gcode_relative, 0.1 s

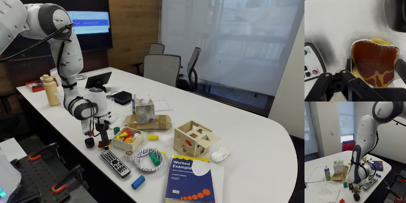R 469 115 5, 0 0 -100, 45 89 0, 73. Camera 34 -595 659, 70 57 -43, 63 -78 -1

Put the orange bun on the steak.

G91 G1 X-0.3 Y-0.1 Z1.3 A0.0 B0.0 C0.0 S72.1
